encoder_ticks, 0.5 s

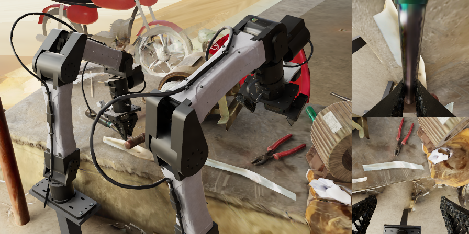R joints -12 78 99 -85 -7 -11, 274 -249 301, 45 2 -89, 1 -100 -2, 94. L joints 7 98 66 -65 10 -74, 270 212 58, -10 -18 -98, 98 -17 -7, 16. Camera -459 -501 757, 69 49 -53, 58 -82 0
1906,2930,3171,1082,1973,1918,94,2124,3167,2803,1313,2159,1207,16

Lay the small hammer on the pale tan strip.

1906,2930,3171,1082,1973,1918,94,2116,3153,2794,1342,2185,1190,0
